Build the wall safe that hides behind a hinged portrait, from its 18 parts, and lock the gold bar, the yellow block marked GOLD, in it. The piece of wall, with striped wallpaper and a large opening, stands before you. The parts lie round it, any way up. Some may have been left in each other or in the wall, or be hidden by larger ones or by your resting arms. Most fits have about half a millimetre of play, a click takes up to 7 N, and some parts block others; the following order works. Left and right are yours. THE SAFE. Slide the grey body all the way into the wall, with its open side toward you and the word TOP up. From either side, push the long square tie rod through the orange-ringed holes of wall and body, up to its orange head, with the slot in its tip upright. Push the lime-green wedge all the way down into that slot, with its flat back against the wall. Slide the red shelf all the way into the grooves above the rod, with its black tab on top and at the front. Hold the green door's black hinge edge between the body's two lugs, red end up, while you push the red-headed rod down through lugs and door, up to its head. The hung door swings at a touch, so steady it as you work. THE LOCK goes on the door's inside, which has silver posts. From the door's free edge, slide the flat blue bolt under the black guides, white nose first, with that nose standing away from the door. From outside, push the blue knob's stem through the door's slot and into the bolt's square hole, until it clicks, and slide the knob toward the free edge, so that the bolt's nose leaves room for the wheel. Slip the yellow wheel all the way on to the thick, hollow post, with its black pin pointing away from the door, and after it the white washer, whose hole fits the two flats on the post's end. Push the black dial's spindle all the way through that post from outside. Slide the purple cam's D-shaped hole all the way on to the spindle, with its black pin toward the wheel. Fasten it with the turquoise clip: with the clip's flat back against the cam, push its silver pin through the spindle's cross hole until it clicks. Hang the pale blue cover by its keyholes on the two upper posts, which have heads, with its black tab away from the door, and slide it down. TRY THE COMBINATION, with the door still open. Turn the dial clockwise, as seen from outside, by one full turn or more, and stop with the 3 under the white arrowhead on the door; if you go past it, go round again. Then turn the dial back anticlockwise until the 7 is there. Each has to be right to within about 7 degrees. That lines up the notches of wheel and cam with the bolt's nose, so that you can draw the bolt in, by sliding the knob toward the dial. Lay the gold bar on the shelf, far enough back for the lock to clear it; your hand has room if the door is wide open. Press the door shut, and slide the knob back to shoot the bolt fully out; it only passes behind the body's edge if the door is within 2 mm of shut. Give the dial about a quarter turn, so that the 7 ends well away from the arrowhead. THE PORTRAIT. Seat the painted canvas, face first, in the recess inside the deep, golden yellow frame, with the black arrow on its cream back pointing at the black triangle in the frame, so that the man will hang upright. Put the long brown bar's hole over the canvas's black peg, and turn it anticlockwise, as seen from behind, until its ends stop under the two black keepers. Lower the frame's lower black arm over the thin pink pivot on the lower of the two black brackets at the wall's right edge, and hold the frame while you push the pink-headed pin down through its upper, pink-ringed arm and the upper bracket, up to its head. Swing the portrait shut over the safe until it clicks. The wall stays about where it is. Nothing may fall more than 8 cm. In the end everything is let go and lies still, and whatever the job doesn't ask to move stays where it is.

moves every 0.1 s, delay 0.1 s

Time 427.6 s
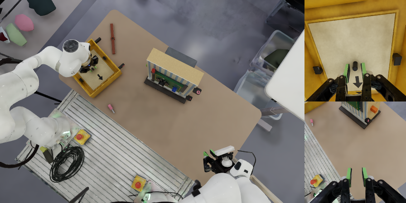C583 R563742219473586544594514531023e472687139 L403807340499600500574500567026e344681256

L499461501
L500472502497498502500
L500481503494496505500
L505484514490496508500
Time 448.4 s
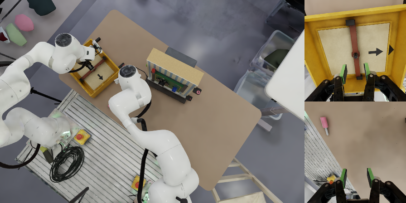C583 R470784280500596473581516557046e519708190 L402794340501600499569499427040e341680249

R471516507501499497500
R472517506501499497500
R472517506501500496500
R471516504501500496500
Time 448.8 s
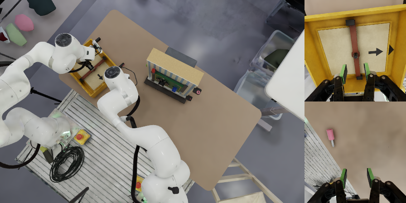C583 R458791282505596474581512558046e511714195 L402794340501600499569499427040e341680249

R470517503501500496500
R472517502501500497500
R473517502502500497500
R475516502502500497500
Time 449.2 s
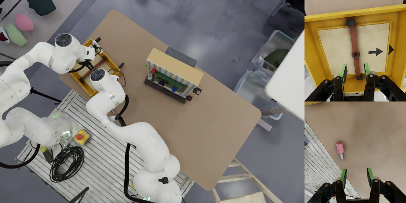C583 R445798282510596475581507558046e503719199 L402794340501600499569499427040e341680249

R484510501
R488508501501500498500
R490507500
R487509499
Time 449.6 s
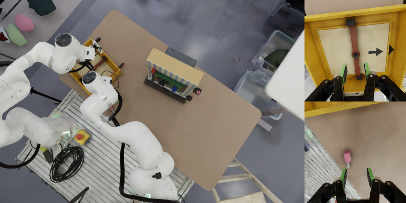C583 R438803282513596477581503558046e497723200 L402794340501600499569499427040e341680249

R489508501501501499500
R494505502
R494504501
R494504501501500499500
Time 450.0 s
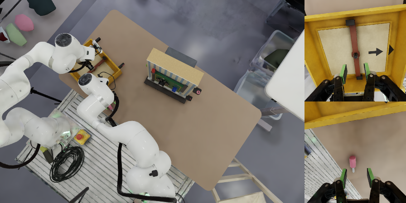C583 R433806281514596477581502558046e495725201 L402794340501600499569499427040e341680249

R494504501
R494504501
R495504501500500499500
R498502502
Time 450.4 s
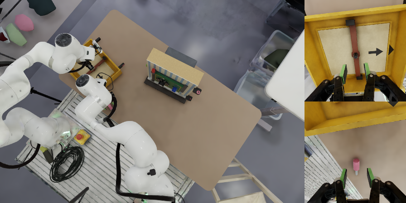C583 R431808281514596478581501558046e493726201 L402794340501600499569499427040e341680249

hold
R501499501
hold
hold
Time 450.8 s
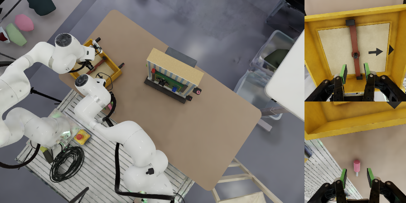C583 R430808281515596478581501558046e492727202 L402794340501600499569499427040e341680249

hold
R502508498
R504517496501501500500
R504519496
R503514497
R500504499500500500460
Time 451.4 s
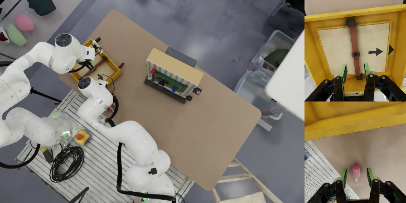C583 R432814280515596478582500557046e494726202 L402794340501600499569499427040e341680249

R499501500500500500460
R500500500500500500460
R500500500500500500466
R500500500500500500475
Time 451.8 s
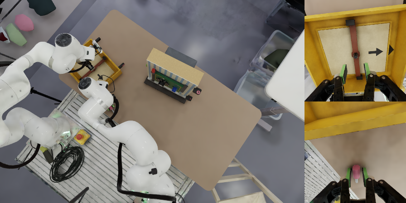C583 R432815280515596478582500557021e494726202 L402794340501600499569499427040e341680249

R500500500500500500483
R500500500500500500484
R500500500500500500484
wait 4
R500495500
R500490500
R500476500
R499466499
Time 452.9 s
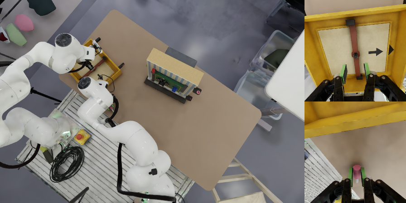C583 R432812280515596479582500557016e494726201 L402794340501600499569499427040e341680249

R499477499
R499494499
R500506500
R500502501
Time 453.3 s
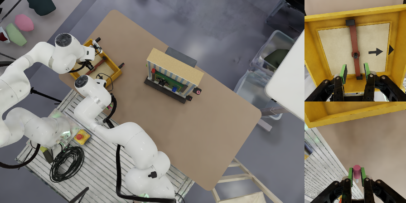C583 R432805279515596478582500557016e494723200 L402794340501600499569499427040e341680249

R500498501
hold
hold
hold
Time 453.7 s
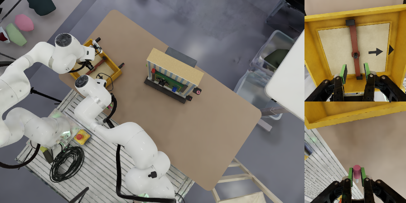C583 R432805280515596478582500558016e494723200 L402794340501600499569499427040e341680249

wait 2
R501499499499504497490
R502497498498507494490
R505492494497510490490
R510488490496513488490
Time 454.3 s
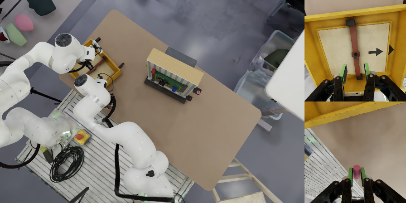C583 R433804279519595475586496551016e492724200 L402794340501600499569499427040e341680249

R518484486501510493490
R521483484507506499490
R528482478510503501490 L506499493501500499500
R529484476509501502490 L512498486503500497500
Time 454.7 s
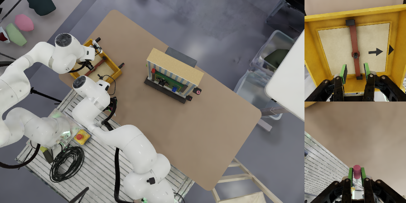C583 R440797273524594476591487540016e495717196 L402794340501600499569499427040e340680248

R520489483508500502490 L513497484504500497500
R522490486507500502490 L513497481504500497500
R525488486508499502490 L518496479504499496500
R530486484508498502490 L522495474504500496500
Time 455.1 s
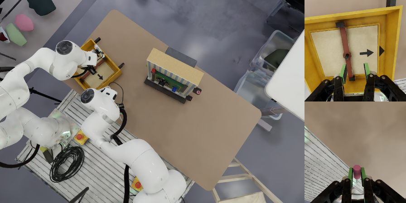C583 R450791267521597487591485538016e506699182 L409793333506600504568499427040e338681243

R531487484508498502490 L520496474504500496500
R530488487507497503490 L520497476504499496500
R530490489507497503490 L520498477505500496500
R531491490507497503490 L521503477506500495500
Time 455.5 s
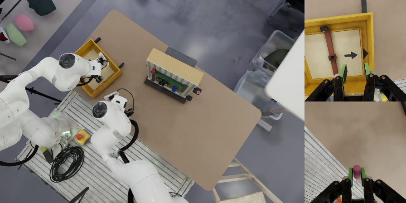C583 R463786262518598499591484539016e506686162 L418791323511599510568499427040e334682237

R530491490507496503490 L522509478507500493500
R524493493506497503490 L517511483506500494500
R524493495506497503490 L507505493503500497500
R526495496505496504490
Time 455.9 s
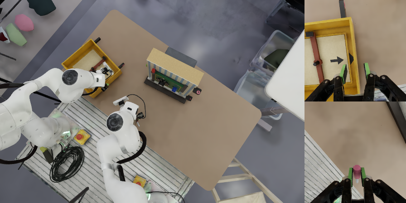C583 R475782259514599509589483542016e490681141 L426794315519597517568500426040e332682234

R531494496505496503490 L499499502
R522496496505497503490e486502481 L498500500
R516497497504497502490e490502486
R515497498503497502490
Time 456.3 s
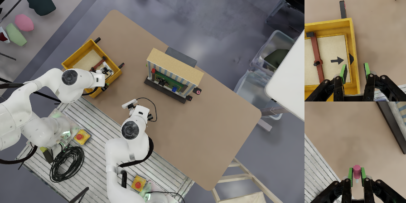C583 R486780258509598517588484545016e485681133 L426794315519597517568500426040e332682233

R512498499502498502490
R508499499502498502490
R507499499
R506498499502499500490
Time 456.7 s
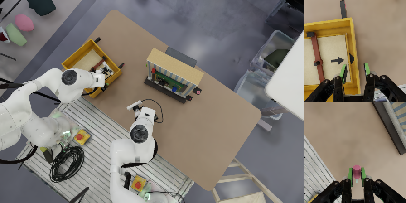C583 R491779258506598520587485547016e484682130 L426793315519597518568500426040e332682233

R506498499
R506499498502499501490
R506500499
R504500499
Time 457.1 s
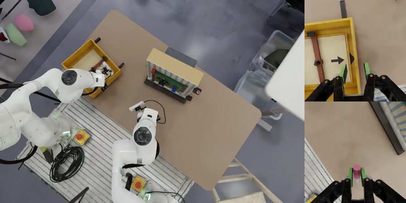C583 R494778258505597522587485547016e484682129 L426793315519597518568500426040e332682233

hold
R498500500
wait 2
L503512502
L505525504
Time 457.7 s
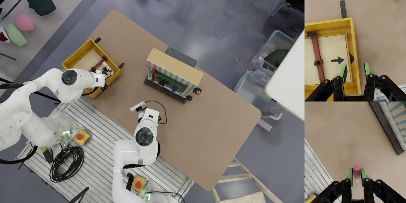C583 R494778258504597522587485548016e484682128 L426794315519597518568500426040e333682234

L507530507
L507525507
L505515505
L504513503
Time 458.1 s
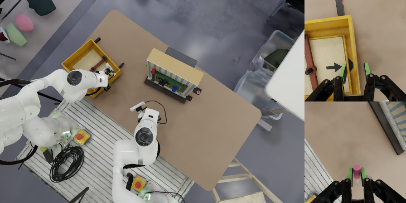C583 R494778258504597522587485548016e484682128 L427804317519597517568500426040e339681241

L503507502501499500460
L502503502501499500460
L501500501500500500463
L500500501500500500472
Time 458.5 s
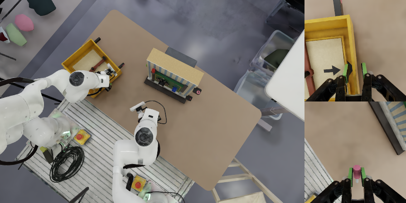C583 R494778258505597522587485548016e484682128 L428807317519597518568500427024e342681243

L501500501500500500481
L501500500500500500489
L501500500500500500493
L501500500500500500493
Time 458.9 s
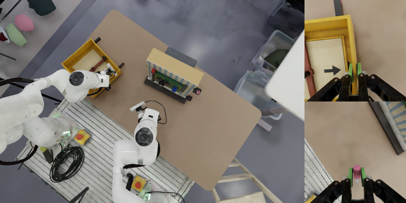C583 R494778258505597522587485548016e484682128 L428807318519597518568500427007e342681243

L501500500500500500493
hold
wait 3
L500495500
L500490500
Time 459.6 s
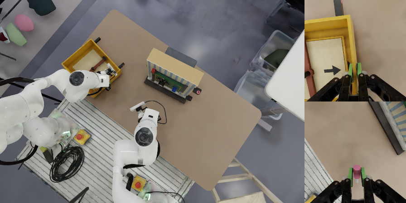C583 R494778258505597522587485548016e484682128 L428807318519597518568500427007e341681243

L499475500
L499464500
L499474500
L499492500
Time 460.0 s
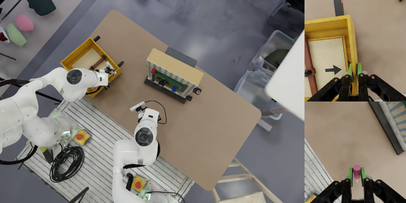C583 R494778258505597522587485548016e484682128 L429797317519597518568500427007e337681239

L499504501
hold
L500495501
L499496501
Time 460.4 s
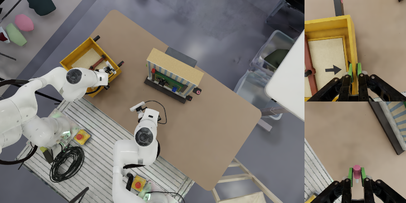C583 R494778258505597522587485548016e484682128 L429797317519597518568500427007e337681238

L499498500
hold
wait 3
R515498500503497502490 L500495500
R529496501505495504490 L500490499
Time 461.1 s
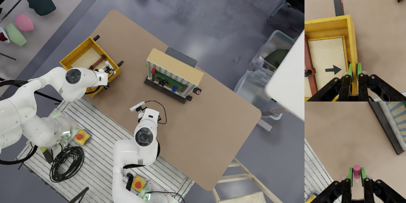C583 R495778258504597523586485548016e484681128 L428797318519597518568500427007e336681237

R537496500506495506490 L499487498
R532496502506494506490 L500483497497499498493
R529496503507493506490 L501481496495499495493
R532497503507494506490 L501478495494500494493
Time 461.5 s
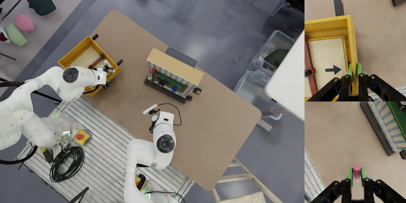C583 R510776258496595531583486553016e487681127 L428791317521596516569497427007e333682235

R532498504506494507490 L503476492494500494493
R531498505506493507490 L505473490493500493493
R531498506506493507490 L506472490493500492493
R532497507507493507490 L506473489493499493493
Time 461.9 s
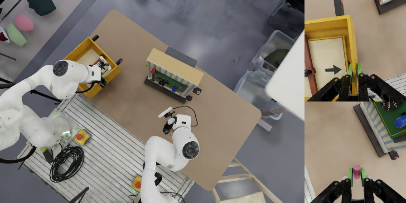C583 R525775260485591539580487559016e494679129 L430780314531595508568484429007e326683232

R531497507507492508490 L509475488493499493493
R531498508507492508490 L511474487493499493493
R532499508505493507490 L511476487493499492493
R532499509504494506490 L511477486493500493493
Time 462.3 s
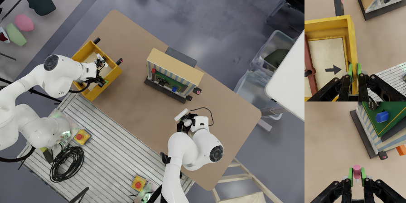C583 R539774262473585545574489566016e503679135 L434769309541591500567470432007e320685231

R532498509504494506490 L512477485493500493493
R533499509504494506490 L513477485493499493493
R533500509502495505490 L514478484493499492493
R533500510501495505490 L515480483493499493493
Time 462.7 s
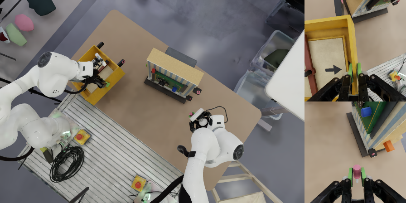C583 R553774265463580547570491571016e512680143 L439759303551586492563456436007e316686231

R532499511502494505490 L516481483492499493493
R534500510502493506490 L517481483492499493493
R534501510502493506490 L517481482493499492493
R533502512502491508490 L519481481493499492493
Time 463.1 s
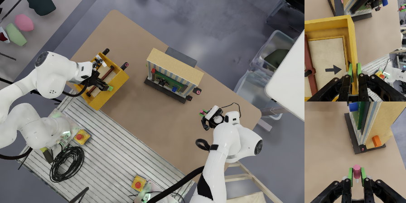C583 R567774269454576546565494576016e524685152 L445751296560578484559443442007e313687232

R532503512502490509490 L521481480492499491493
R528502510502491508490 L519485483493499493493
R518502508503491508490e538526515 L520486484493499493493
R507502507503489509490e535528513 L523484481492499492493
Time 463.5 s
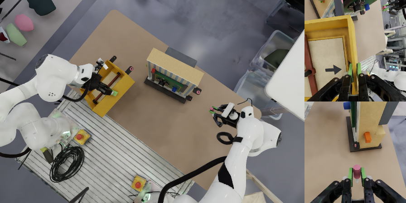C583 R579776272441569542557498582016e538693162 L452744289568570478553433448007e311687234

R506503506502491508490 L521487483493499493493
R505503504501495504490 L522489483493499493493
R499499502 L524487482492498492493
R497498499 L523488482493499492493
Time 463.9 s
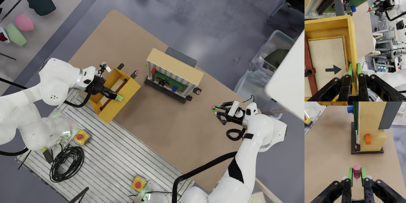C583 R581776275430561537547500588016e549703166 L461738281576559472545421457007e311687238

R499501499 L523490484494499493493
R500503500 L524489483492499492493
L524489483493499492493
L524492483493499492493
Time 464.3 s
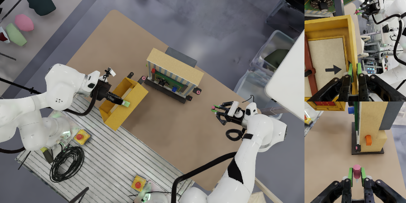C583 R581776275430561537547500588016e549702165 L470733273582547468536413466007e313685243

L526491484492498492493
L524491484493499493493
L526493484494499493493
L527491484492498491493
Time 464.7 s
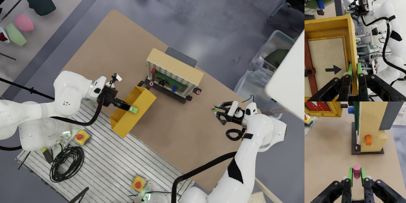C583 R581776275430561537547500588016e549702166 L480730266587535465527407474007e318683247

L526493485493498492493
L527495485493499493493
L528493486492499492493
L526494485493499493493
